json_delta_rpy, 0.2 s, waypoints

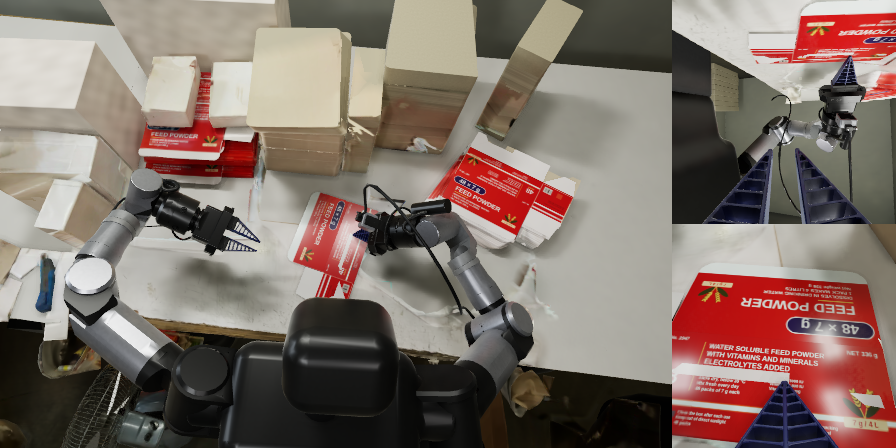R 429 -61 18, 13 74 -66, 99 -17 1, 0. L 336 193 175, -25 -87 -42, 96 -27 0, 23. Camera 44 -12 1175, 34 1 -94, 5 -100 1

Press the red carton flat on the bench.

{"right": {"position": {"x": 0.5, "y": -5.3, "z": 37.7}, "rotation": {"roll": 0.0, "pitch": 0.1, "yaw": -0.2}, "grip": 0.15}, "left": {"position": {"x": 0.0, "y": 0.0, "z": -0.1}}}
